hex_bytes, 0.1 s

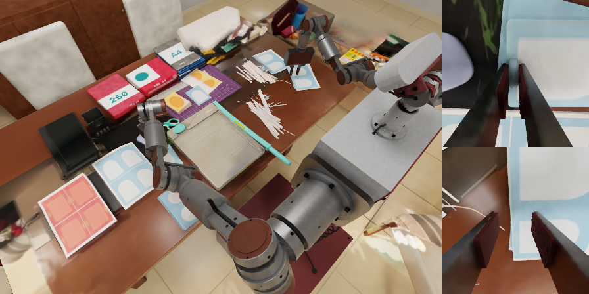R 449 989 1169, 2 100 -1, 99 -2 14, 33. L -302 1016 624, 0 100 0, 72 0 -70, 8. Camera 1043, 0 84 54, 100 -1 0

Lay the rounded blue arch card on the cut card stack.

8008008008008008009A18057FC7FA800800800FFF
